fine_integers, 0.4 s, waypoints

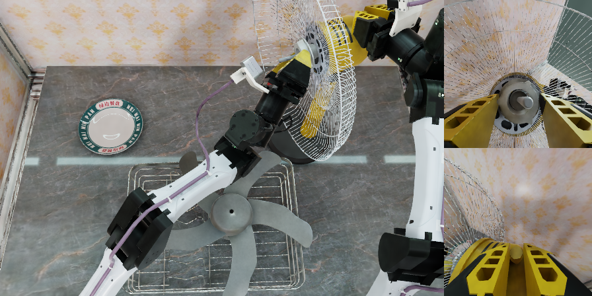R 540 -264 458, 86 49 -16, 50 -87 0, 17. L 498 -153 384, 75 -46 48, -58 -10 81, 58. Camera -27 -4 1029, 44 0 -90, 2 -100 1
54041,-26385,45798,-20993,-5578,-17803,1695,49763,-15322,38411,11033,3594,12709,5787

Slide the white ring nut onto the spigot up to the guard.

54061,-26398,45517,-21130,-5510,-17575,0,49957,-15791,38539,11104,3556,12667,1786
